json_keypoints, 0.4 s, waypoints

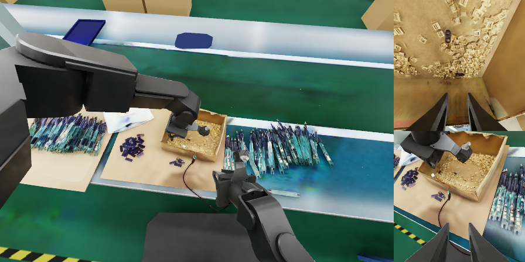R 357 -37 129, 65 38 -66, 26 -92 -28, 25. L 526 120 57, 1 41 -91, -98 16 7, 25. Base. Camera 218 27 620, 49 0 -87, 2 -100 0
{"right": {"points": [279.2, -82.5, 207.9, 351.1, -15.8, 135.1, 362.8, -57.9, 122.3]}, "left": {"points": [525.6, 70.8, 167.0, 504.3, 123.3, 58.8, 548.6, 116.0, 55.9]}, "base": [0.0, 0.0, 0.000]}

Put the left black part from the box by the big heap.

{"right": {"points": [278.0, -85.2, 210.5, 349.7, -17.9, 137.9, 361.7, -61.2, 124.7]}, "left": {"points": [525.0, 72.3, 155.9, 503.2, 124.9, 47.7, 548.5, 117.3, 44.7]}}
